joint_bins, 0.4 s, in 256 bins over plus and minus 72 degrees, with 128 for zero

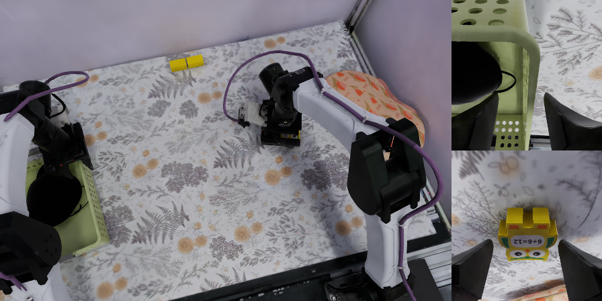R joints 11 131 103 -60 1 -60, 422 -253 20, 2 0 -100, 95 -32 2, 74. L joints 1 143 135 -84 0 -9, 441 307 71, -3 0 -100, 17 -99 -1, 49. Camera 149 -3 772, 33 -8 -94, -24 -97 0

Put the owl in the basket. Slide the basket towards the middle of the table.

128 128 128 128 128 128 215 128 128 128 128 128 128 138
